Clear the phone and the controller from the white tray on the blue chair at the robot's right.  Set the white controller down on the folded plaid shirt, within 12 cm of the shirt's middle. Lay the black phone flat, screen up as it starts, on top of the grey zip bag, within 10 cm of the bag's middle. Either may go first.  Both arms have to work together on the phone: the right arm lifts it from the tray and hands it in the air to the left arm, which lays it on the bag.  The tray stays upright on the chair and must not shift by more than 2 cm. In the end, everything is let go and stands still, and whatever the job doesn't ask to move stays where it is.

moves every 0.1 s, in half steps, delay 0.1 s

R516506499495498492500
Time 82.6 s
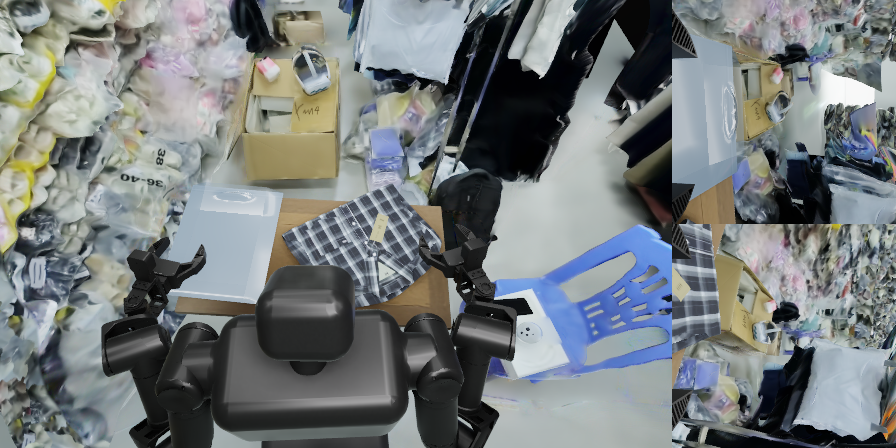C561 R565735377470525592595498531095e564759253 L399740371523528593597498477095e411760247

R532512496493494486500
R558522492486492475500
R574528491484492469500e601438474
R596534490481490457500e608418465
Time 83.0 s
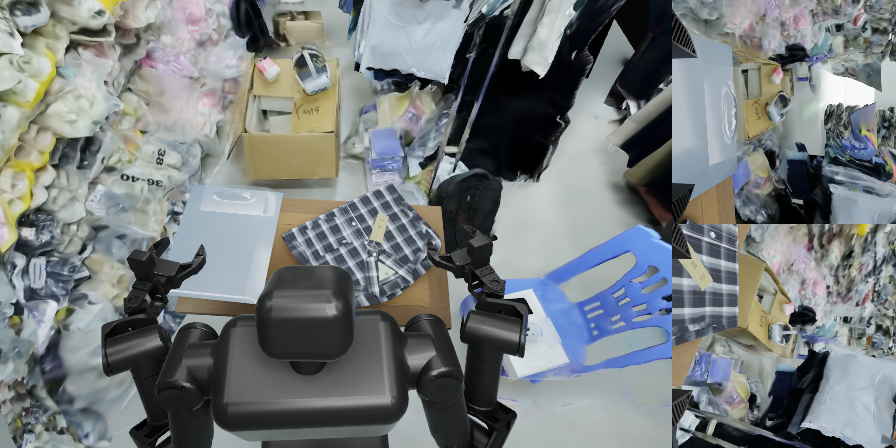C561 R572737376469535589592489537095e574754252 L399740371523528593597498477095e411760247

R613544485477490451500
R623546484479492447500
R627548484480494443500
R627554482482498443500
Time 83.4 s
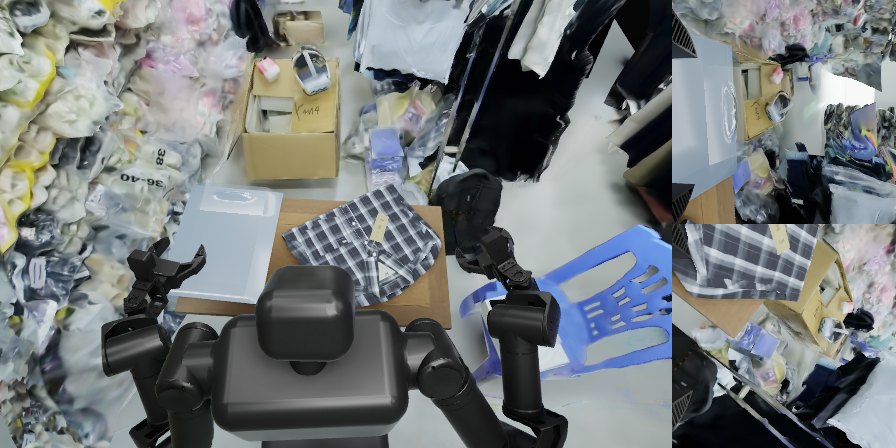C561 R594745374480556581581463546095e592737246 L399740371523528593597498477095e411760247

R625556482484498445500
R617572478483496453500
R609584479479496461500
R587608476470492474500
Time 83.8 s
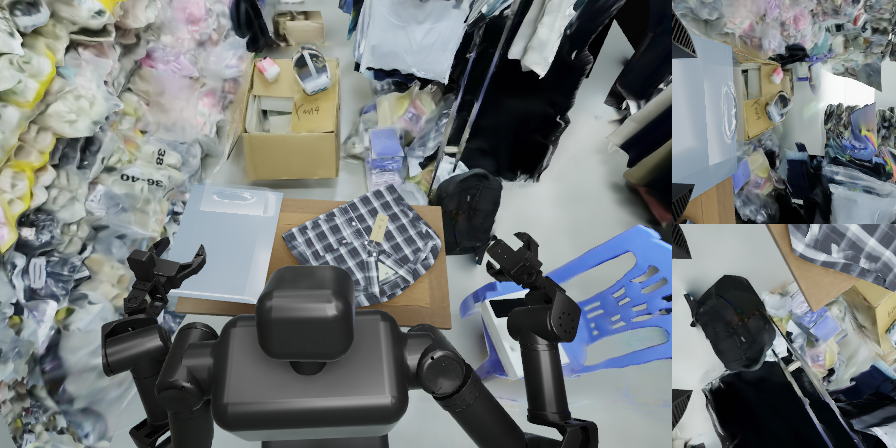C561 R619757371501568574561441553095e599725243 L399740371523528593597498477095e411760247

R567622478463486484500
R553632477457482489500
R547634477455480487500
R541634475455478485500
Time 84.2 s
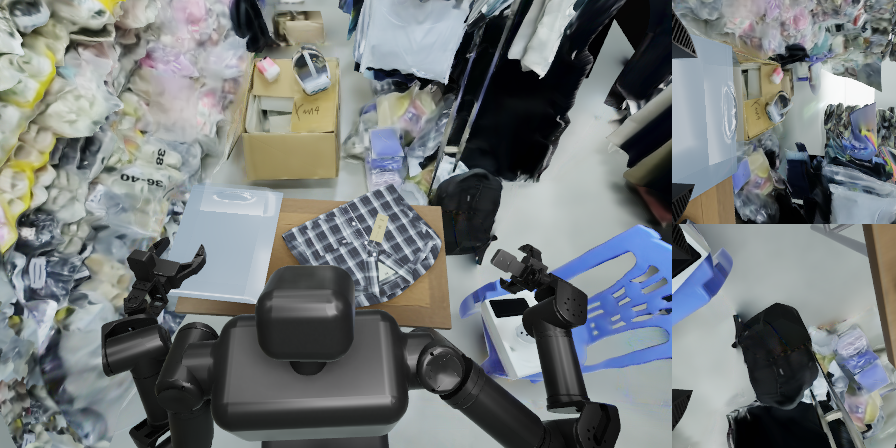C561 R630777367504581558548448570095e607717249 L399740371523528593597498477095e411760247

R541634475455476483500
R542634473454474477500
R544632475456472473500
R531624478462470474500
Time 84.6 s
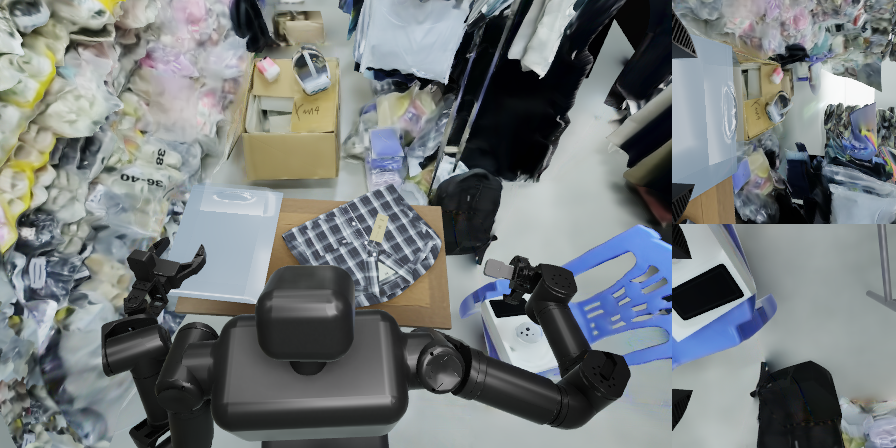C561 R638803364508595531529468590095e616709268 L399740371523528593597498477095e411760247

R529576478475482482500
R542560469475482478500
R529556480483486483500
R527568480479478477500
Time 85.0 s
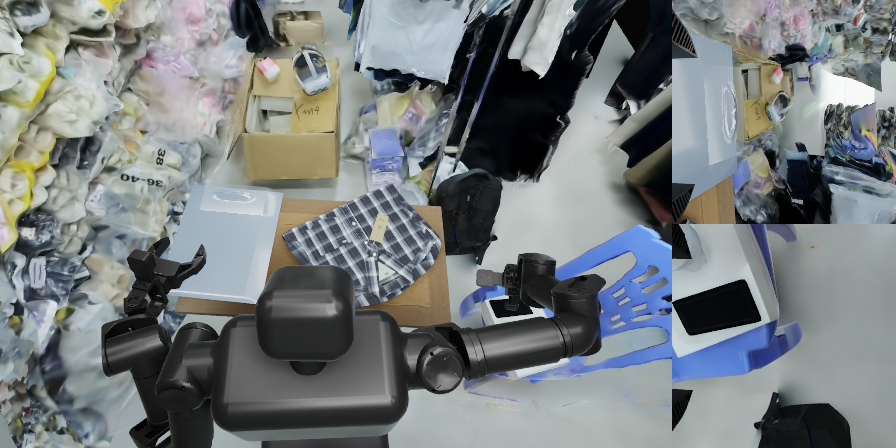C561 R644822362519597515510483598095e616695302 L399740371523528593597498477095e411760247

R526584470477478477500
R519568485481480479500
R515552489487484483500
R512526493493492490500
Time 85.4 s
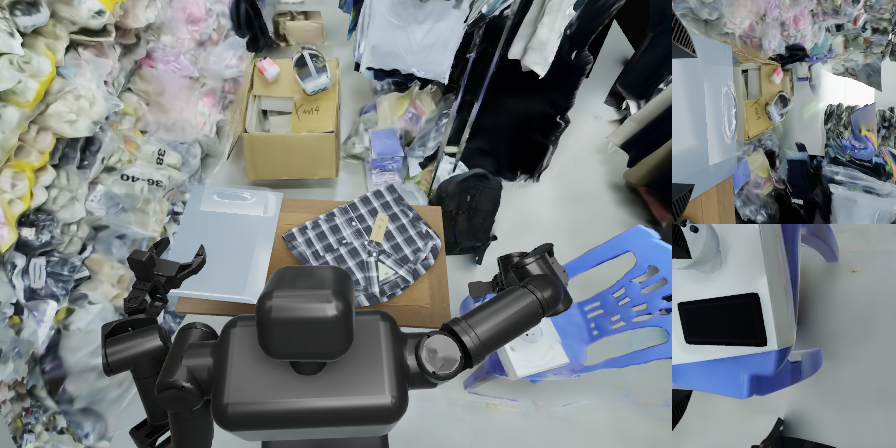C561 R648836358532595505494497600095e608701320 L399740371523528593597498477095e411760247

R504510498
R504500502
hold
hold
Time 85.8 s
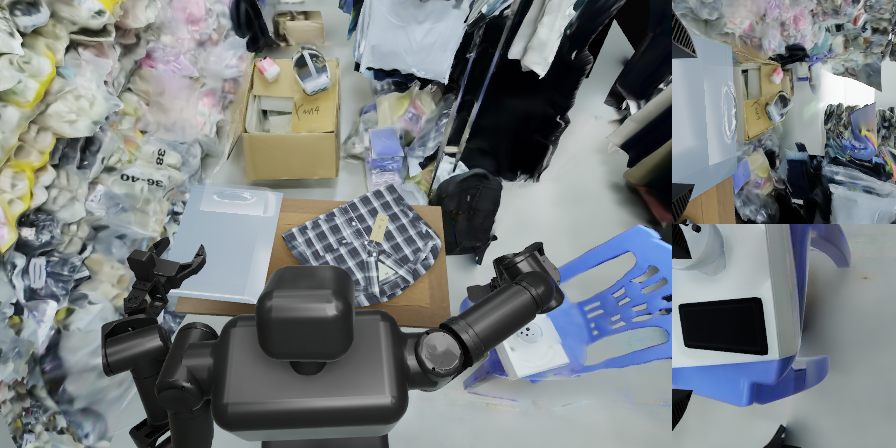C561 R649838358534594504492499600095e606704323 L399740371523528593597498477095e411760247

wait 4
R500518498500500496500
R500536498499500492500
R500556496499500488500
R504566496499500486500
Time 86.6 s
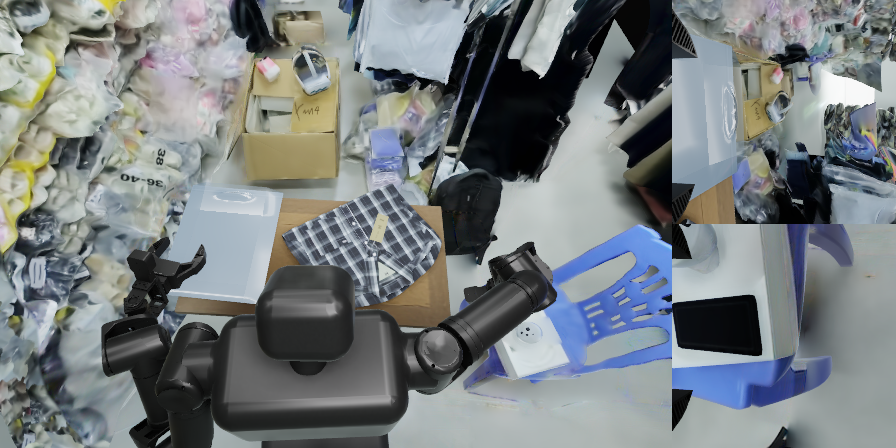C561 R649843358538593504492499600095e604709325 L399740371523528593597498477095e411760247

R508566495499500490500
R518560497499500492500
R524546498
R520536499
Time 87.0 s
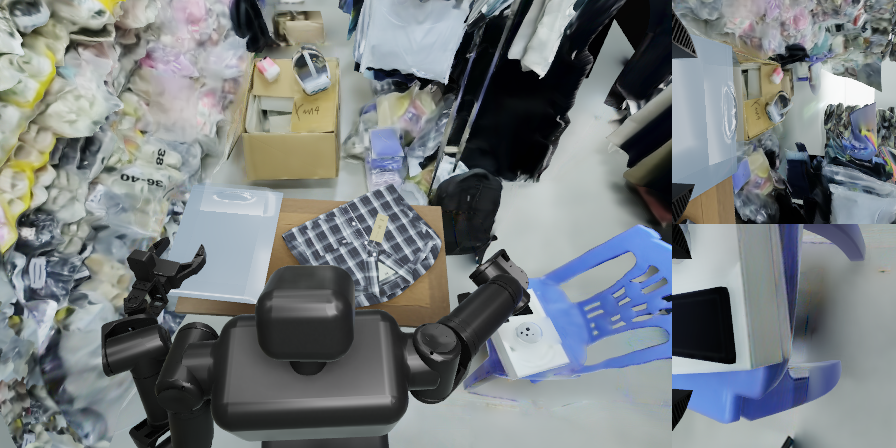C561 R651855358543590503492500600095e596723326 L399740371523528593597498477095e411760247

R518524499
R514520499
R510510499
R506502500
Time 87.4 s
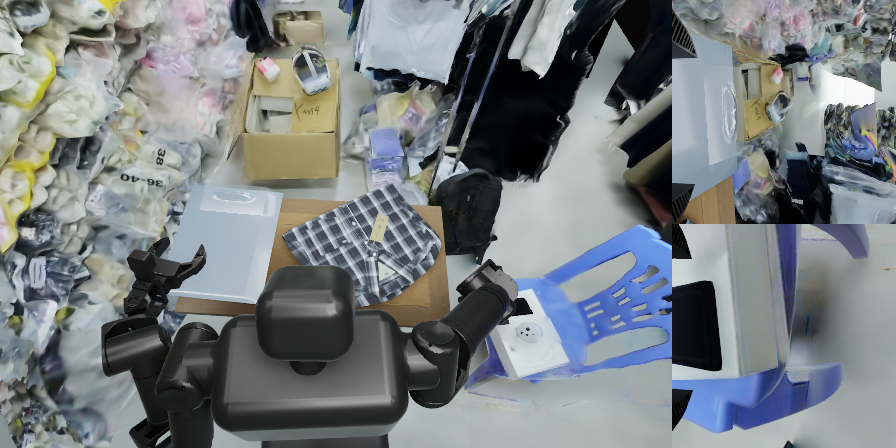C561 R653860358544590503492500600095e592733324 L399740371523528593597498477095e411760247

hold
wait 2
R502500500500500500489
R502502502500500500488
R502502500500500500460
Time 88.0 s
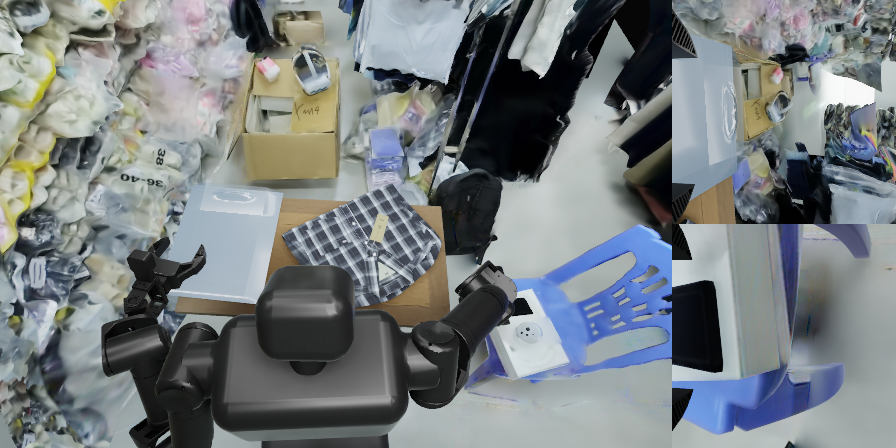C561 R654860358544590503492500600091e591734323 L399740371523528593597498477095e411760247

R500502500500500500460 Le489492491
R500500500500500500469 Le489492491
R500500500500500500479 L498502498
R500500500500500500479
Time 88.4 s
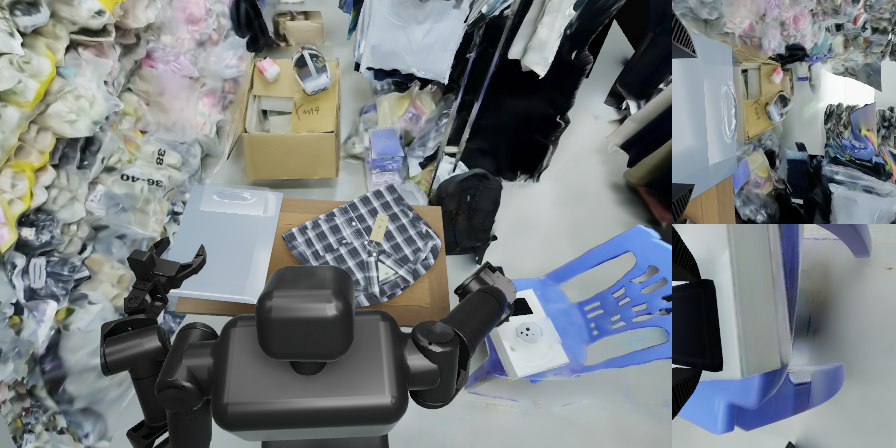C561 R654860358544590503492500600069e591734323 L399740371523528593597498477095e410759246

R500500500500500500479
R500482500
R498466500
R498438504500502504490
R494422504500504506490 Le475480478
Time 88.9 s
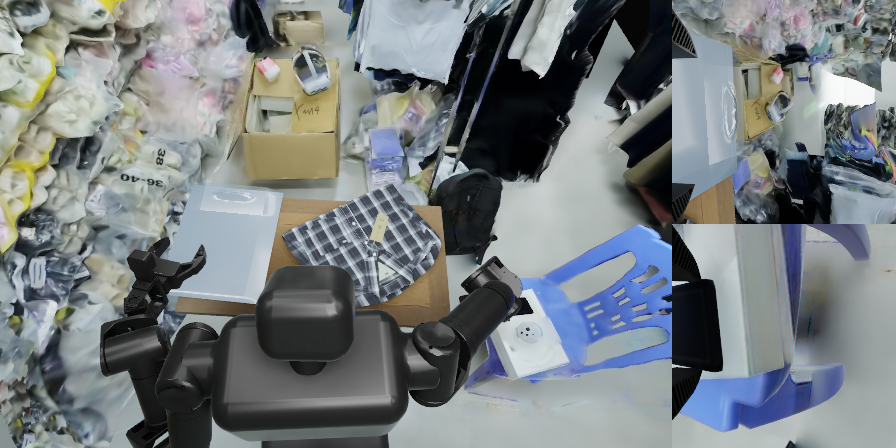C561 R653856358543590503492500600069e595726324 L399740371523528593597498477095e410759246

R487400509505512514490 Le470476474
R473390512507518522490 L496508498
R465382518512528531490
R454384525515534539490
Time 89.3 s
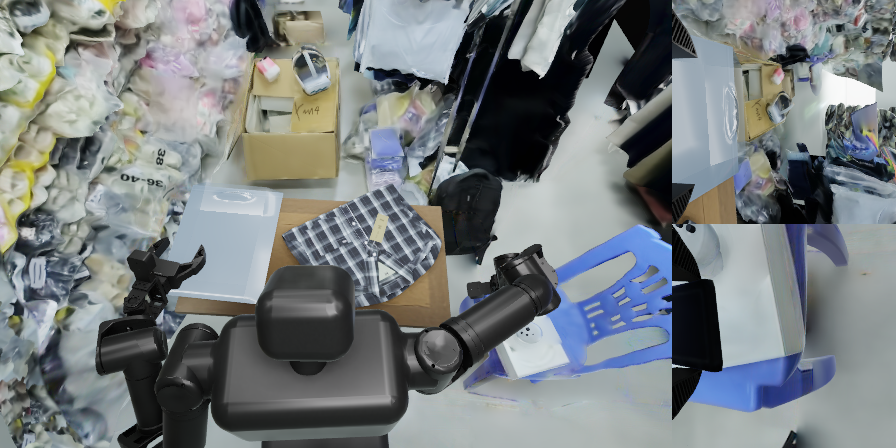C561 R650836358533594501503498600069e607705319 L399740371522529593597498477095e407756243

R452390529521536541490 Le473476478
R452394531525536541490 Le466472474
R450394531527536538490 L498504496
R448392537532536538490 L500500500
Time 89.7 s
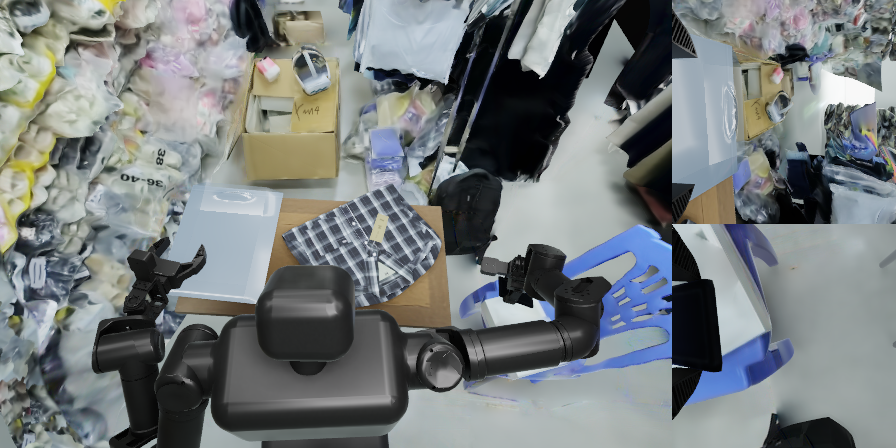C561 R641815360507600507530492595069e617698295 L399740371523528593597498477095e404754241

R443384548538536538490
R453378543540534533490 Le475474480
R454378537540532530490 Le471470478
R452382529540532528490 L498504498
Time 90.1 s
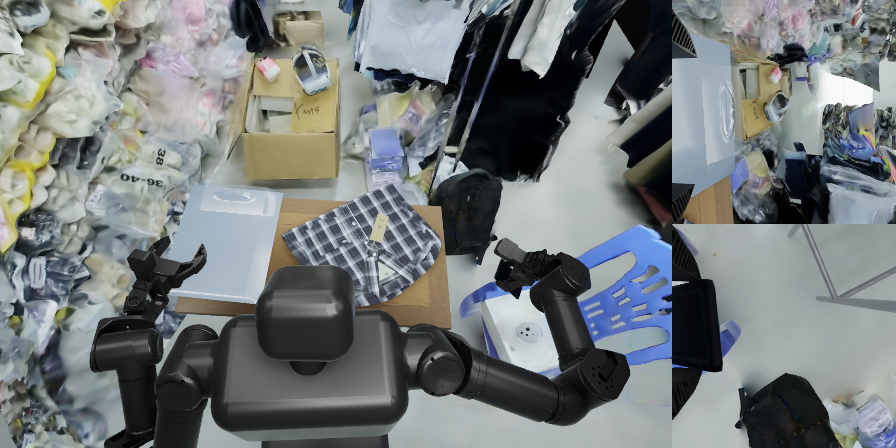C561 R631793367486594531556481580069e615712268 L400740371523528593597498477095e402752239

R450378529544532525490
R450376529545532521490
R448374529545530517490 Le479478485
R444374532547528515490 Le477474481
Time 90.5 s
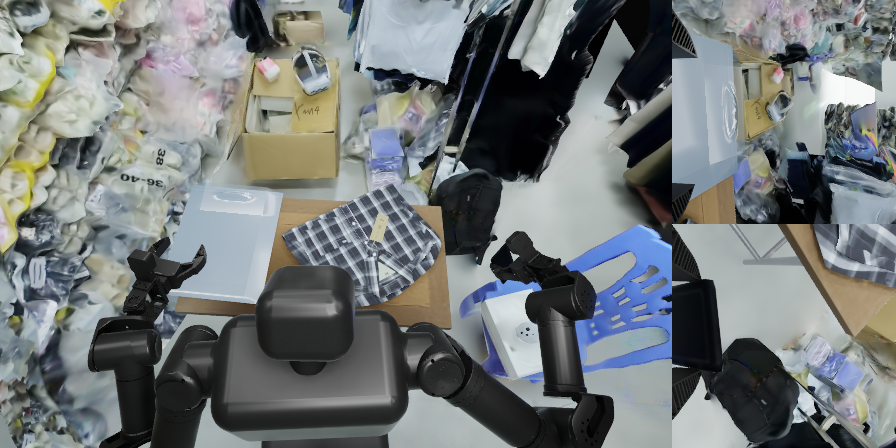C561 R621770372482578560577473557069e606724254 L399740371523528593597498477095e401750238

R426392531535532516490 L500504498
R408410530521534517490
R380436534501528520490
R370464534486524525490
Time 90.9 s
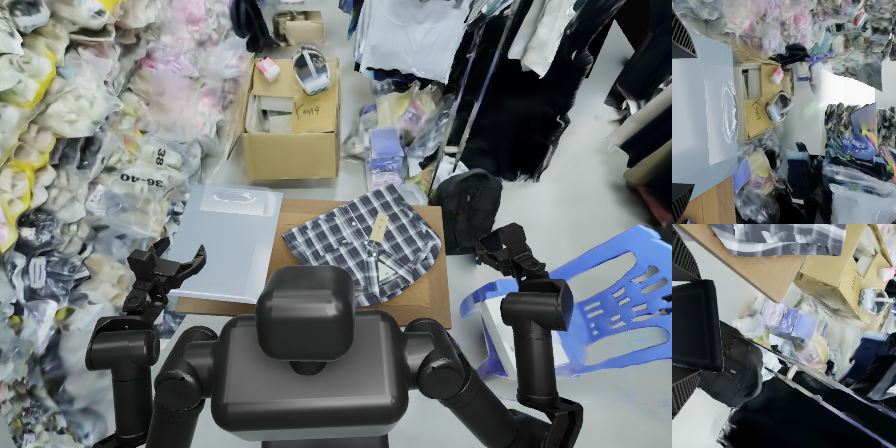C561 R606752377491564577592476531069e599735254 L399740371523528593597498477095e398748236

R366472531480522529490e562470650 L516502503502502506500e487478481
R415478523487512515490e558444584 L516504503502502506500e485476481
R407490518478522525490e580390561 L530510500503502508500
R369486518468528536490e588358564 L553512507509504517500
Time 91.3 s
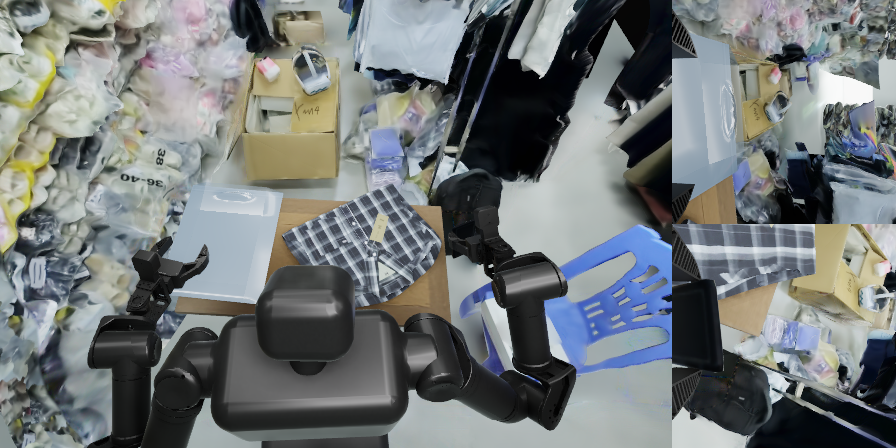C561 R589751382490568573597489524069e604736273 L401740372522528594597502477095e396745234

R339488520461534549490e587338579 L581516509512508523500
R327498517450542557490e576330591 L601522510512510525500
R328514513440548562490e563318604 L609522509514510529500
R338530510438546560490e545292609 L615524509516512529500e447478519
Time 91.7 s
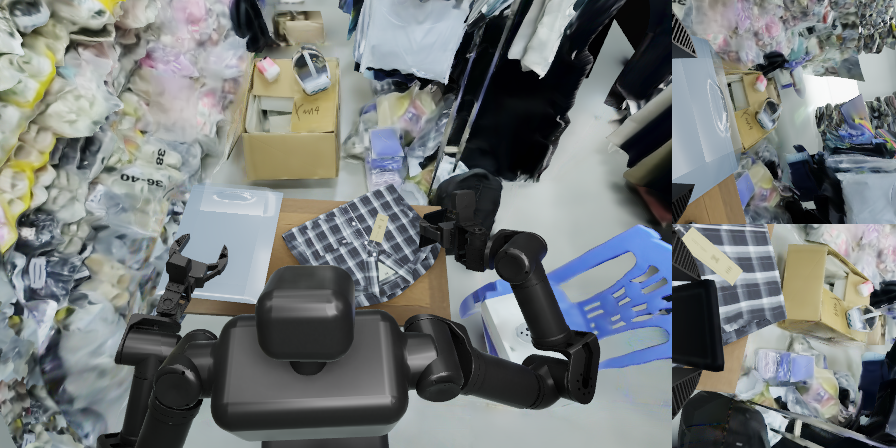C561 R568746388480568571597506522069e613723279 L412742374519524595595520476095e396743232

R359538513443540550490e511230616 L615524509514514527500e438488540
R367534519457532545490e472236624 L611528509514514529500
R371526524471526542490e444302624 L609522511516514529500
R371526526480520539490e435392618 L609524511514514529500
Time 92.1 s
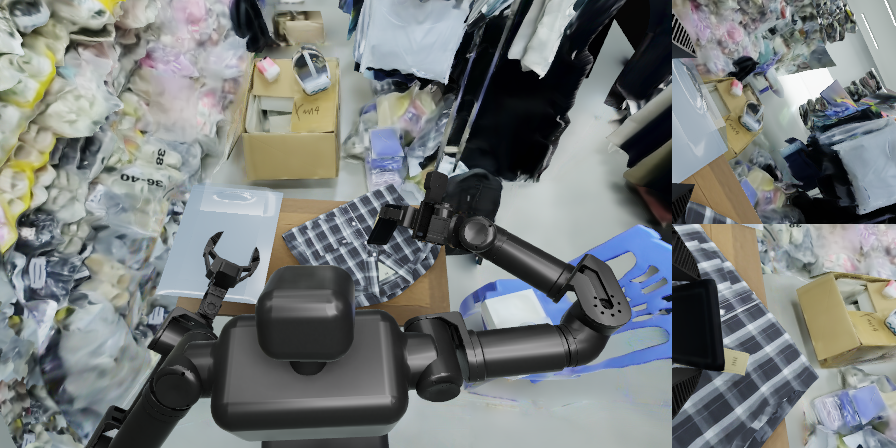C561 R535746393463576554587548492069e616682301 L435747377521516596584547474095e385741241

R369518518486510537490 L607522511516514529500
R375506520492508537490 L609520511518514529500
R379500524496506536490 L607522511516514529500
R395500521498504532490e470546564 L601518512516514527500
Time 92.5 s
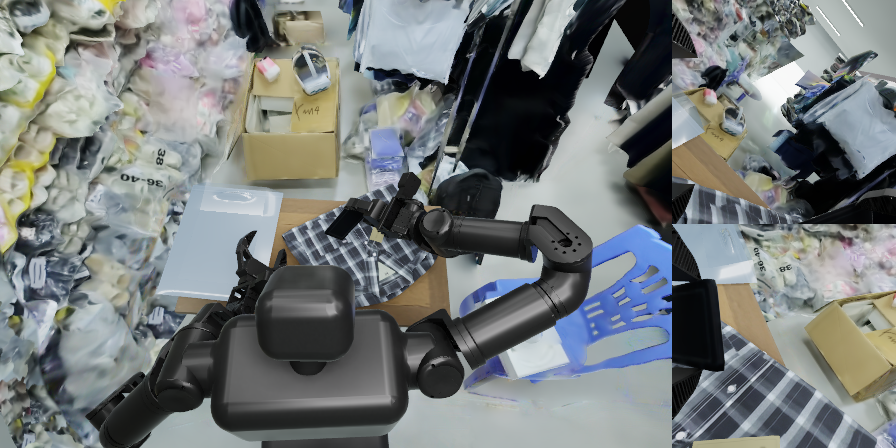C561 R509749398447568551569569479069e604670321 L455751380526509596569568475095e382748258

R411500518500504528490e479560551 L593516510514512525500
R435500514501504522490 L573514507511510519500
R447498511501502516490 L558510504509508513500
R472498508501502508490e493526514 L530508502505504508500
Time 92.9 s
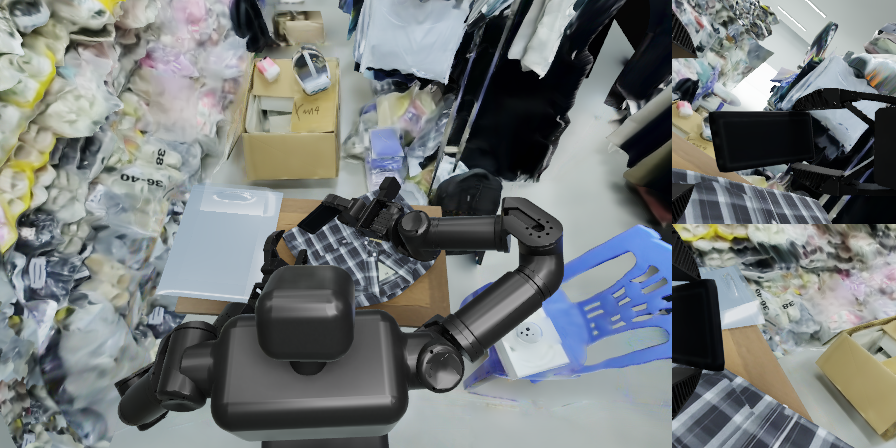C561 R494749400438558552556580477069e599677331 L469753382531506595556579477095e386755269

R492496505e504522502 L512504499
R502498504
R500496502
R498496502
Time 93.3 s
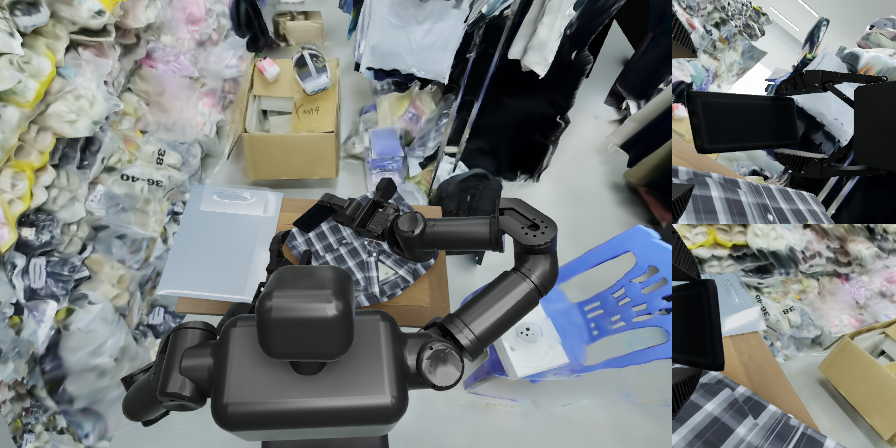C561 R490749401436556553553582477069e598680333 L473754382532505595553582478095e388756272

R498496502
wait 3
L507502520
L515504539
L517504549
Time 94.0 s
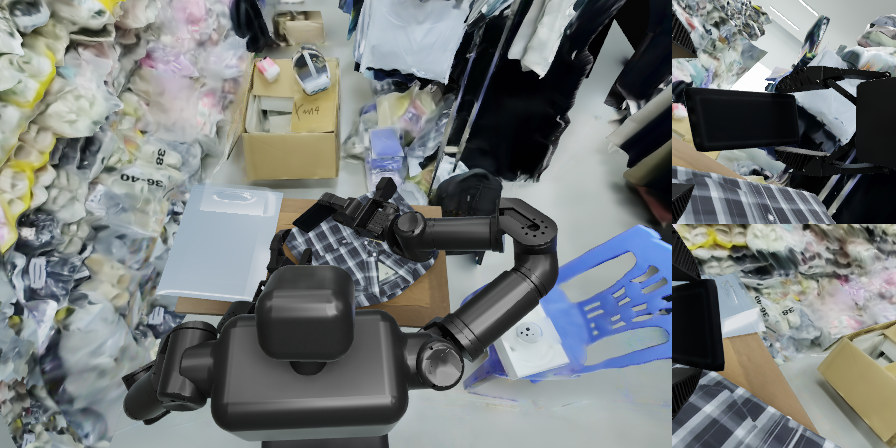C561 R490749401436556553553582477069e598680333 L474755384532505594553582478095e389757273

L517504547
L513502539
L510500531
L505500518498500500460
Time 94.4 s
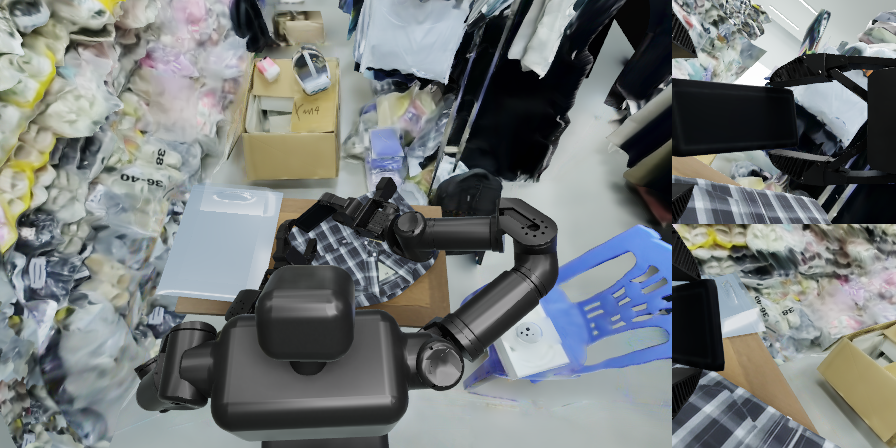C561 R490749401436556553553582477069e598680333 L477756393532505594553582478095e394760279

L500500506498500500460
L498498502500500500460
L500498500500500500471
L502500500500500500483
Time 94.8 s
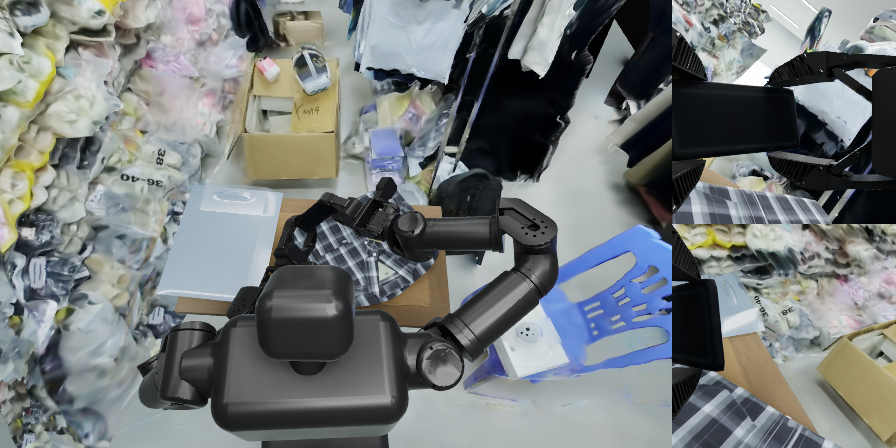C561 R490749402437556553553582477069e598680333 L477756394532505594553582477065e395760281

L502500500500500500483
L502500500500500500483
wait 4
R500500500500500500526
R500500500500500500526
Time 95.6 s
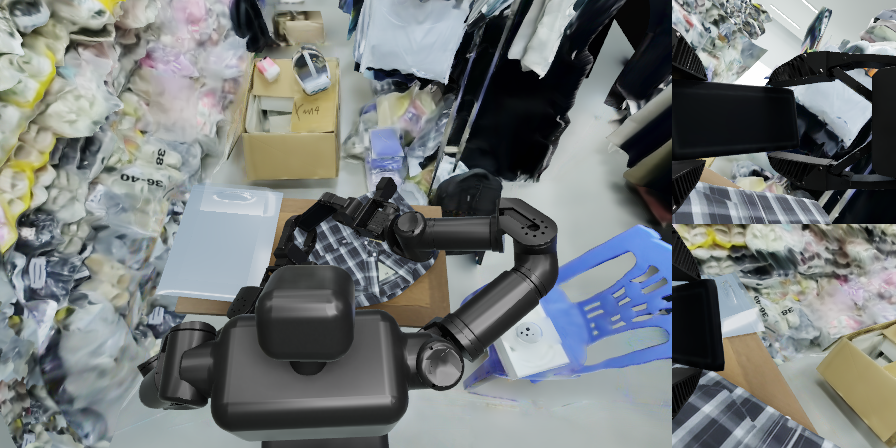C561 R490749402437556553553582477070e598680333 L477756394532506595553582477065e395760281

R502500498500500500523e512526493
R502500498500500500511e513534491 L496496500
R520500503 L480498499496498494490
R535490510500502498500 L462500496491498489490
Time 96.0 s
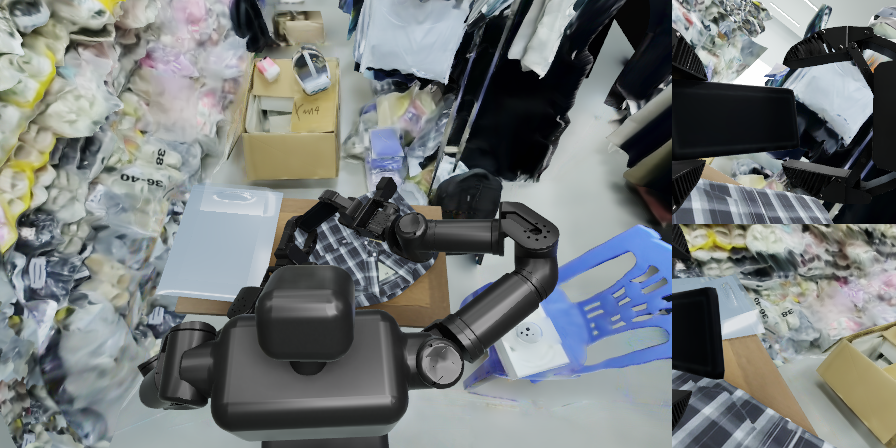C561 R490748401436555553552582478095e600683331 L477756394533507594553581476065e394760280

R567486518502508496500 L439502494485496485490
R585484515502508494500e548526437 L427504493481494483490
R610492497499514490500e559534414 L421502491479494483490
R625496486501520490500 L421504491477496483490
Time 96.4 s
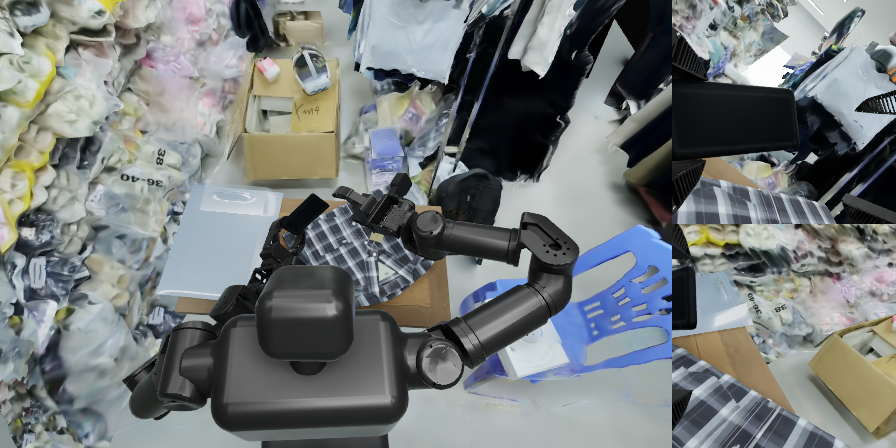C561 R503745403440557556554581475095e607685321 L466758393531515594562571468065e390757274

R628504468501522488500 L421504491475496484490
R632512459501526484500 L419502491475496484490
R631514454501526484500 L417502491475498486490
R633514455501526484500 L415502491475498488490
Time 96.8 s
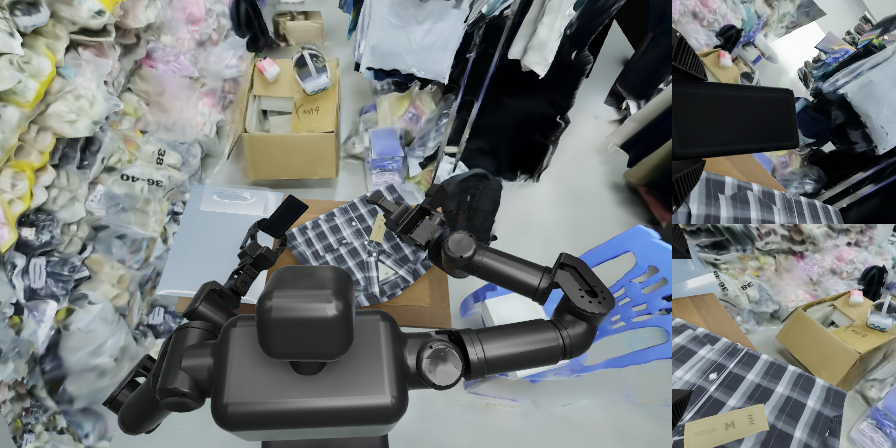C561 R525746398452561563556577469095e616691302 L453759391533527591570557458065e385753267

R635516455499526484500 L415502493473498488490
R637514455499526484500 L417502493473498488490
R642512457499526482500 L417500493473500490490
R643514455499528480500 L417502493471502490490
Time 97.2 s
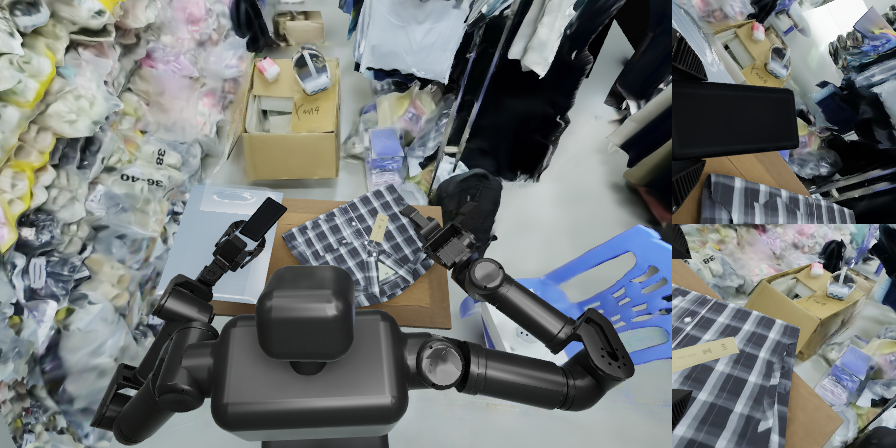C561 R553748388471564571557571459095e618700274 L436761388538543582575538446065e382750262

R643514455499528480500 L414504496471500490490
R645514453497528480500 L416500497471502492490
R651514452497528478500e462516410 L418504495471504492490
R653514450497528478500e461514420 L416506497474502494490
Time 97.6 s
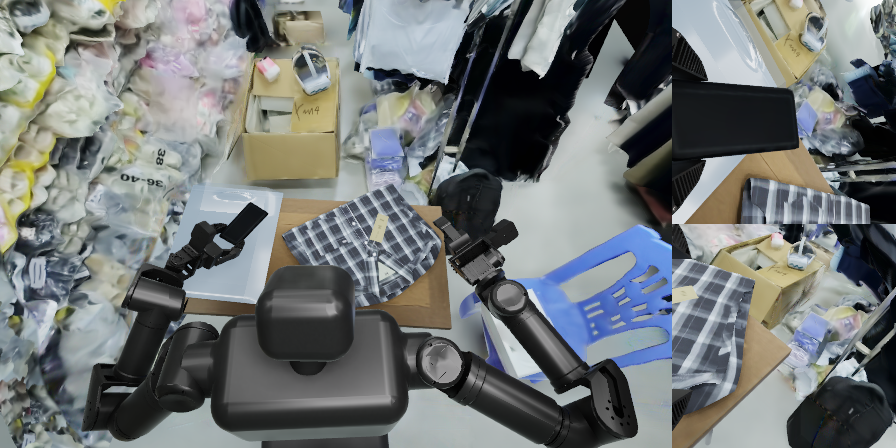C561 R578750380489566574556566449095e613704254 L421763386544557569575519437065e378746265

R653516448495528480500 L424524499476500496490
R653520446493528478500 L432536500478500497490
R645542443488530477500 L444552498480500499490
R634562439484532477500 L450558499484500501490
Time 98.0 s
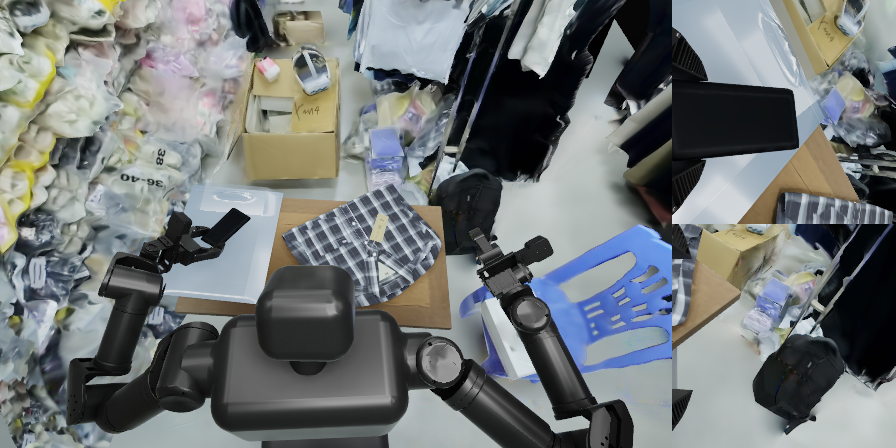C561 R604754372509568573553559439095e607706243 L407769385546566559575505434065e371740269

R616588434481532481500 L466558496488500501490
R604602433477532483500e494510494 L474554496490500501490
R594610432475530486500e500518506 L488544495494500500490
R590608438477530485500 L492536499
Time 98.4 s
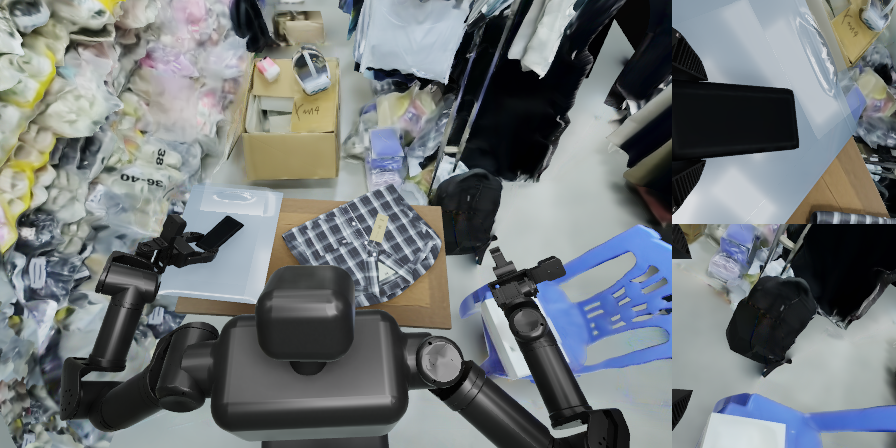C561 R623771362529573562545546424095e606707242 L401779385546571554575501434065e370738269

R590608436475530488500 L498526498
R588608434473530490500 L498524498
R592606434473530490500 L500514498
R590604434473530490500 L500508498
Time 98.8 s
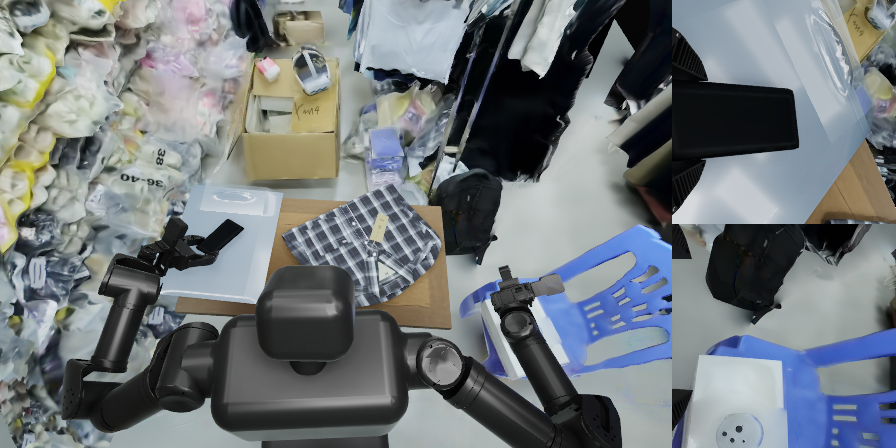C561 R637793353542579544531532411095e608712248 L400784385546571553575501434065e370739269

R590604432473530490500e507538544
R586604432473530492500e501546546
R584602434476530494500
R582598437476528496500
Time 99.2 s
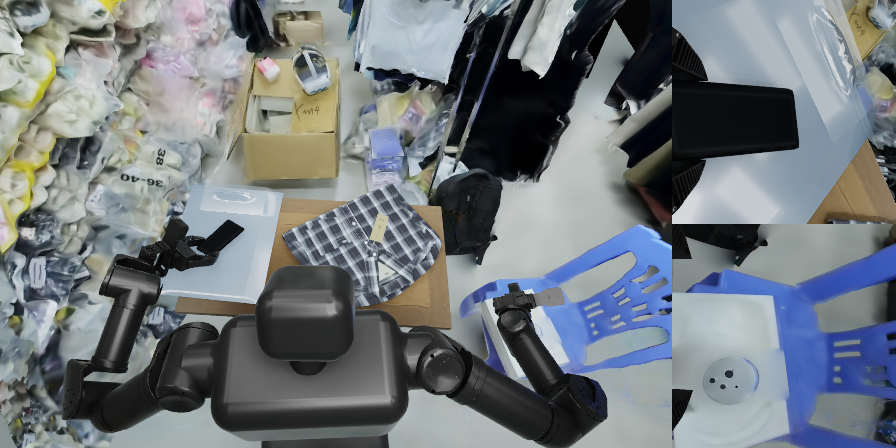C561 R652815344551583522515517402095e610719259 L400784385546571553575501434065e370739269

R574586439478526495500
R563572448480522497500
R547554457484518499500
R537542458488516499500
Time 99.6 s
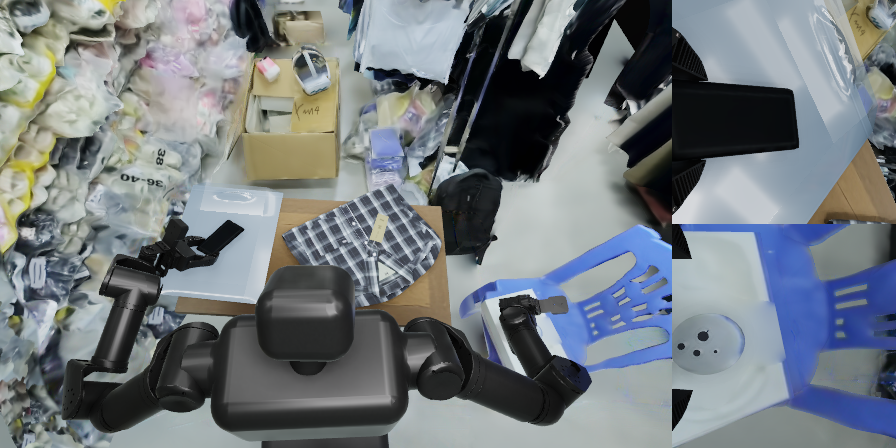C561 R663830337554584505501506400095e609727269 L400784385546571553575501434065e370739269

R522524467492510499500
R510510471494504498500
R505502478
R504502476496502498500
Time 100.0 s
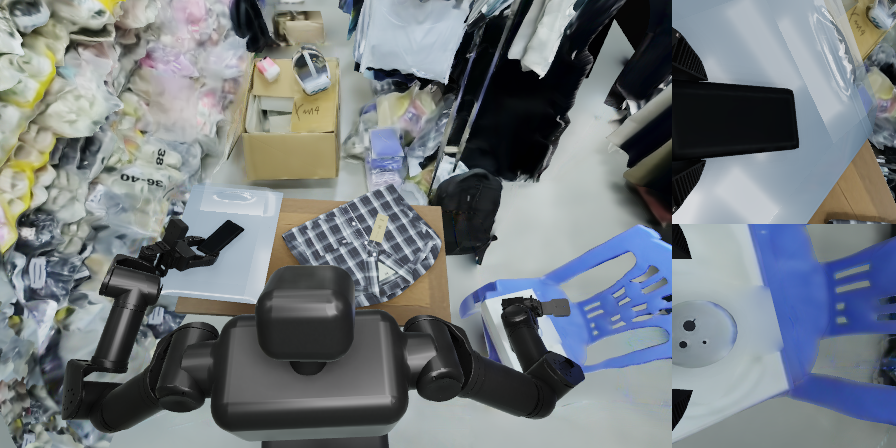C561 R667835335554584500496502400095e608731273 L400784385546571553575501434065e370739269

R504502476496502498500
R506502476496504498500
R505500484
R503500492
R504500494
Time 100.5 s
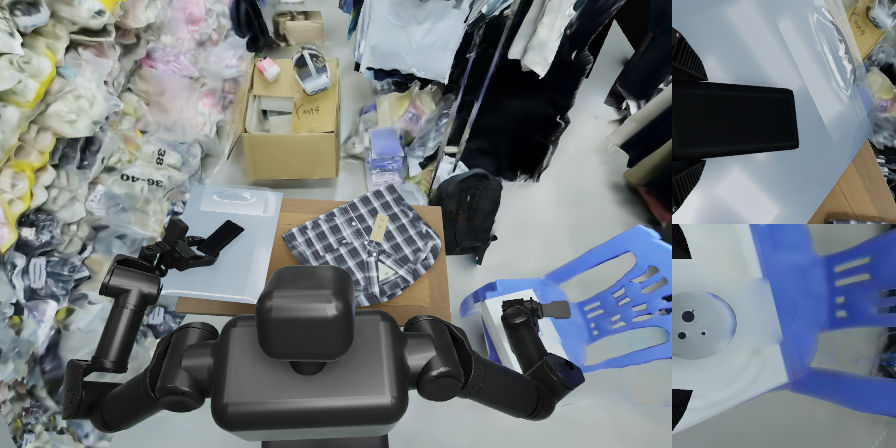C561 R667835333554584498495501400095e608731273 L400784385546571553575501434065e370739269

R502500496
hold
hold
hold
R500518500 L500500498498500500530
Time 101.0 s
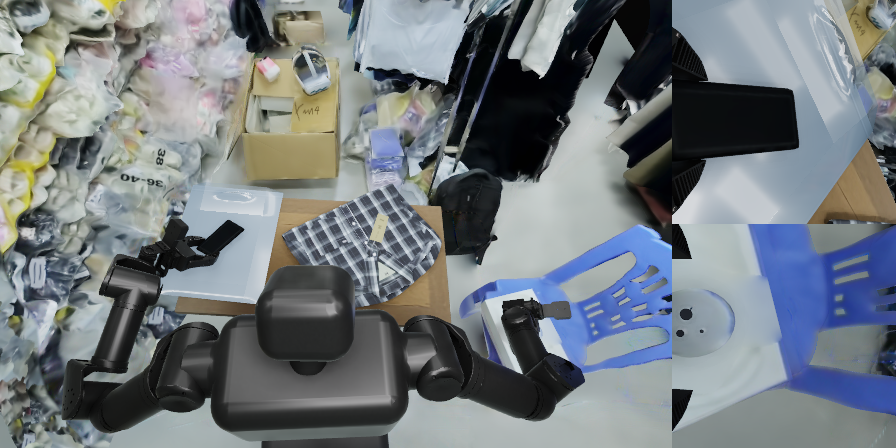C561 R667835332554584498495501400095e607732273 L400784385546571553575501434065e370739269

R500536502 L500500498498500500530
R496550504 L500498500500502498526
R498552506 L502496500500502498513
R504552504 L494480494
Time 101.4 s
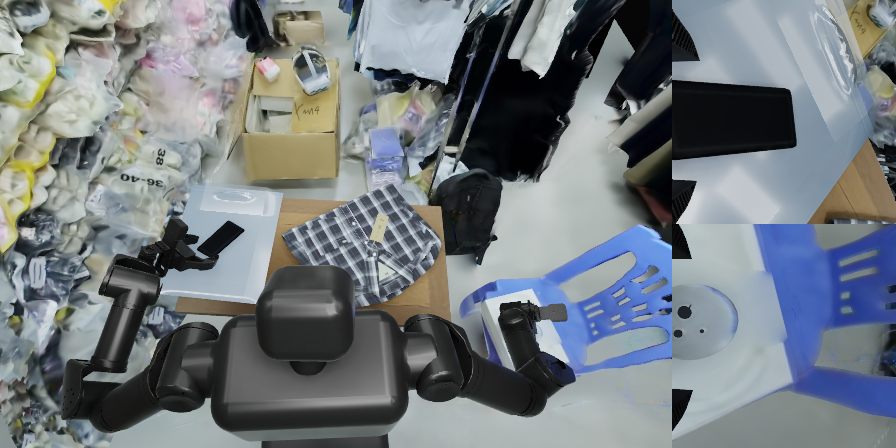C561 R668842332554584497494501400095e604736276 L400785385547571553575500434093e370739269

R508552503 L489460489
R514542501 L481436481506498498500
R516534501 L478428473510496493500
R518524501 L474426470511492489500
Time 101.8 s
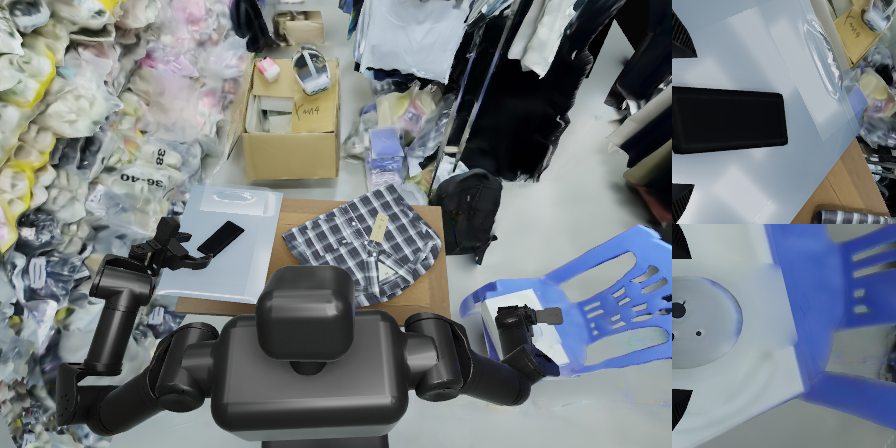C561 R670852333554584497494501400095e600743283 L397775382547569554576500435095e370737266

R512522501 L472428468513492489500
R506512502 L476440473513492491500
R500504502 L481452479511494491500
L491476489506498496500
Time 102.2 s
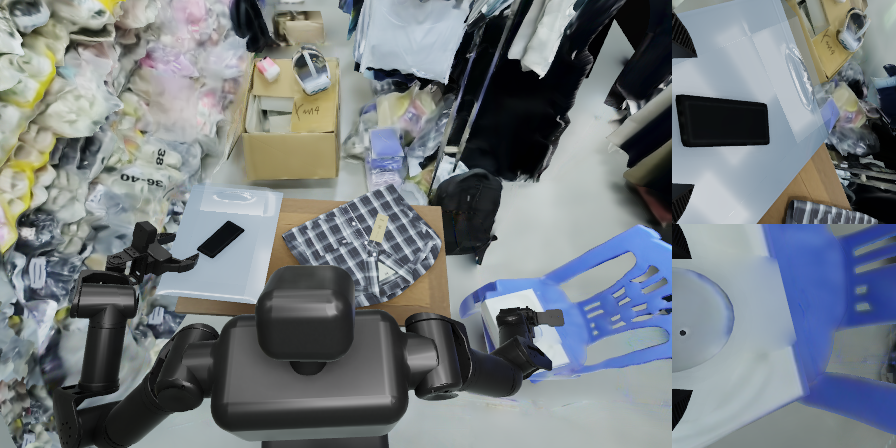C561 R673855332554584497494500400095e597745288 L392762377548561563579500439095e373739258

R498500504 L496492496
R498500504
R498500504
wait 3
R500500500500502500462
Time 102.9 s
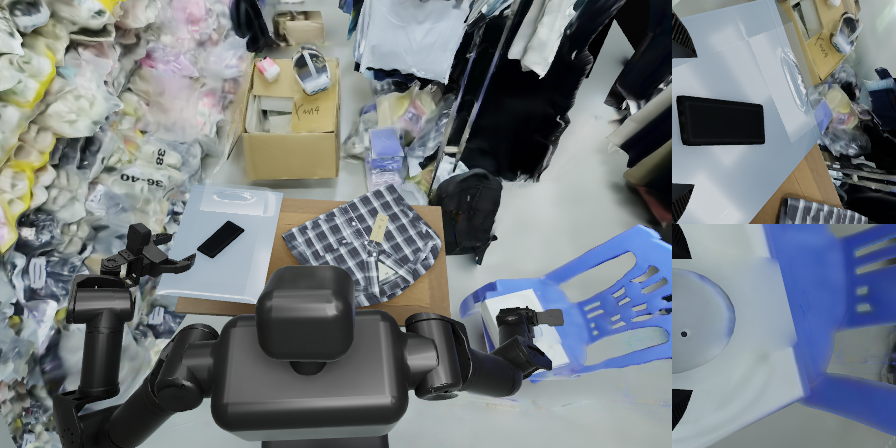C561 R672855333554584497494500400095e597745288 L392760376549559564580500439095e374740256

R500500500500502500462
R500500500500500500466
R500502498498500500481
R500502498498500500483
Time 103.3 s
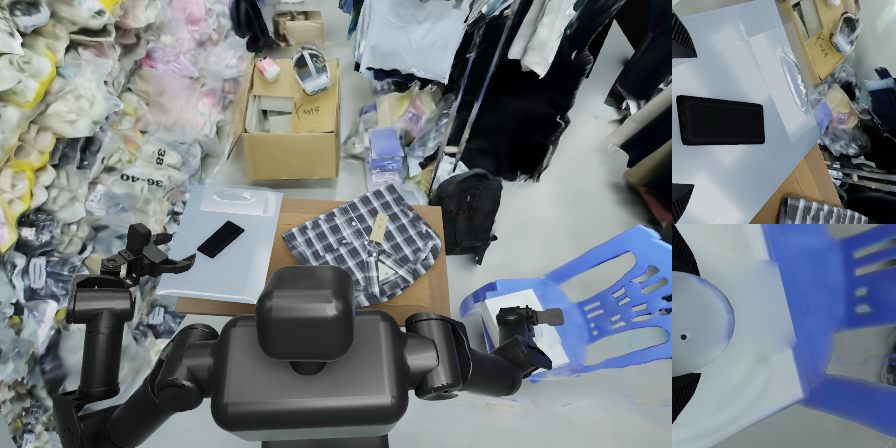C561 R672855333554584497494501400075e597745289 L392760376549559564579500439095e374740256

R500500498500500500483
R500500498500500500483
R500484498
R498466500
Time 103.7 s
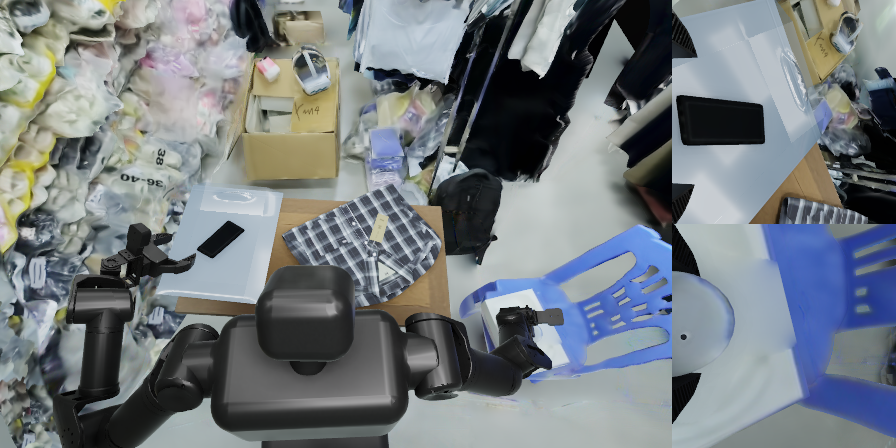C561 R672855333554584497494500400075e598744287 L392760376549559564579500439095e374740256

R500438504
R501418508
R487400515502490498490
R473390522504482496490
